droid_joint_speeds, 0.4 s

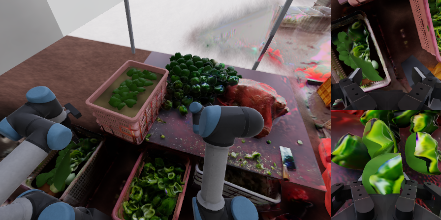R joints -183 -55 112 -163 -129 59, 608 -443 35, 19 -65 -74, -94 -35 7, 56. L joints -203 -117 117 -89 -89 18, 329 396 294, -1 2 -100, -66 -75 -1, 85. Camera -93 -35 984, 65 -4 -76, -4 -100 2

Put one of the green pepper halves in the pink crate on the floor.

[0.01, -0.02, 0.00, 0.03, 0.00, 0.02, 0.82, 0.00, 0.00, 0.00, 0.00, 0.00, 0.00, 0.00]
